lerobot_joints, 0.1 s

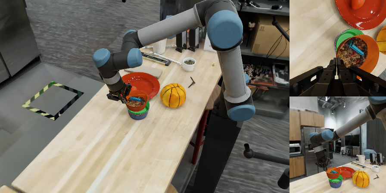R joints -159 -69 95 -101 -97 64, 463 291 146, -19 -21 -96, -63 -72 29, 2. Camera -32 1098 1051, 31 -66 -68, -90 -43 0
{"j1.pos": -158.8, "j2.pos": -69.4, "j3.pos": 95.3, "j4.pos": -101.1, "j5.pos": -97.1, "j6.pos": 63.6, "grip.pos": 2}

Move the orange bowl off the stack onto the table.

{"j1.pos": -153.3, "j2.pos": -65.0, "j3.pos": 87.5, "j4.pos": -97.5, "j5.pos": -95.6, "j6.pos": 69.0, "grip.pos": 0}
